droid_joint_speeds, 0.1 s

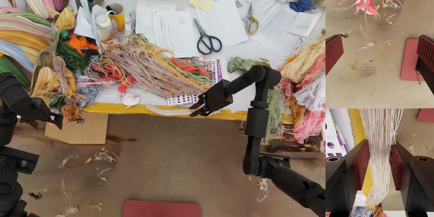R joints -53 99 124 -87 23 117 95, 502 -101 38, -5 50 -87, -100 -8 1, 23. L joints 51 71 -96 -112 -47 143 -50, 369 483 103, -2 2 -100, 4 -100 -2, 86. Camera 28 28 1133, 40 1 -92, 6 -100 2

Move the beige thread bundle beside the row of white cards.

[0.37, 0.03, -0.37, 0.25, 0.04, -0.16, 0.45, 0.79, 0.00, 0.00, 0.00, 0.00, 0.00, 0.00, 0.00, 0.00]
